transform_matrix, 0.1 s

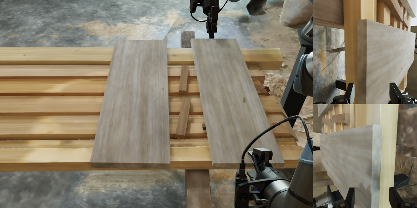R 475 -130 60, -22 82 -53, 15 -50 -85, 52. L 302 542 47, 23 -84 -49, 14 -47 87, 53. Camera 441 1090 700, 17 -73 -66, -97 -24 1
right matrix: 0.964 0.146 -0.222 0.475 0.266 -0.505 0.821 -0.130 0.008 -0.851 -0.526 0.060; gripper: 0.052
left matrix: 0.963 0.139 0.233 0.302 0.271 -0.474 -0.838 0.542 -0.006 0.870 -0.494 0.047; gripper: 0.053

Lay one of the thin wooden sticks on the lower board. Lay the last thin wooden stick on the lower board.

right matrix: 0.874 0.385 -0.296 0.491 0.473 -0.534 0.701 -0.090 0.112 -0.753 -0.649 0.105; gripper: 0.045
left matrix: 0.856 0.412 0.313 0.344 0.501 -0.514 -0.696 0.517 -0.126 0.753 -0.646 0.097; gripper: 0.052
